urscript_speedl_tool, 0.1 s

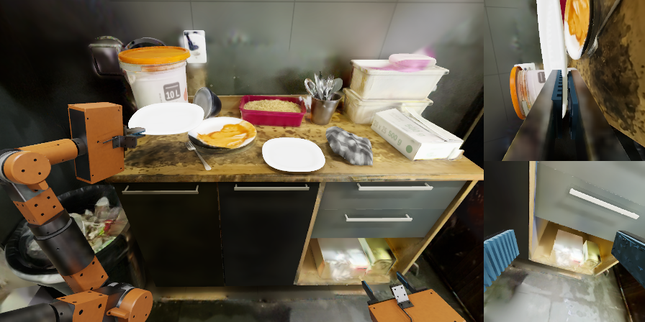R 395 643 323, 0 38 92, 95 -29 12, 88. L -269 290 534, 33 29 90, -14 96 -25, 4. Base. Camera 456, 0 58 81, 100 0 0

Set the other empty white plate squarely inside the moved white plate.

speedl(in_tool([0.000, 0.000, 0.000, 0.00, 0.00, 0.00]), a=5) # right
rq_move(0) # right
speedl(in_tool([0.110, 0.000, 0.161, -0.17, 0.05, -0.21]), a=5) # left
rq_move(255) # left
set_base([0.000, 0.000, 0.00])
